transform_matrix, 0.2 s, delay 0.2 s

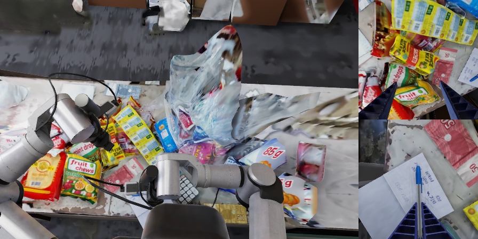R 257 99 46, -4 33 -94, 99 12 0, 9. L 407 266 194, 21 -5 -98, -56 -82 -8, 77. Camera 71 -12 1100, 42 1 -91, 5 -100 1
right matrix: -0.118 0.992 -0.041 0.257 0.935 0.125 0.332 0.099 0.335 0.000 -0.942 0.046; gripper: 0.009
left matrix: 0.799 -0.563 0.211 0.407 -0.566 -0.823 -0.051 0.266 0.202 -0.078 -0.976 0.194; gripper: 0.077

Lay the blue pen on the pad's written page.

right matrix: -0.142 0.989 -0.047 0.255 0.929 0.149 0.338 0.110 0.341 0.004 -0.940 0.029; gripper: 0.000
left matrix: 0.799 -0.563 0.211 0.407 -0.566 -0.823 -0.052 0.266 0.203 -0.078 -0.976 0.194; gripper: 0.076
